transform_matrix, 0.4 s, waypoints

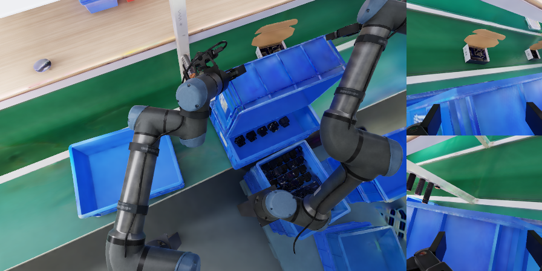R 491 -665 543, 40 65 -65, 26 -76 -59, 88. L 492 -253 545, 42 -63 -65, -25 -77 58, 88. Camera 91 20 1270, 29 -12 -95, -39 -92 0
right matrix: 0.875 0.265 0.404 0.491 -0.068 -0.761 0.646 -0.665 0.478 -0.593 -0.648 0.543; gripper: 0.088
left matrix: 0.870 -0.250 0.425 0.492 0.086 -0.772 -0.630 -0.253 0.486 0.585 -0.650 0.545; gripper: 0.088

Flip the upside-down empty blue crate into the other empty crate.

right matrix: 0.866 0.276 0.417 0.515 -0.069 -0.760 0.646 -0.662 0.495 -0.588 -0.639 0.539
left matrix: 0.864 -0.265 0.428 0.514 0.079 -0.768 -0.635 -0.255 0.498 0.583 -0.642 0.541
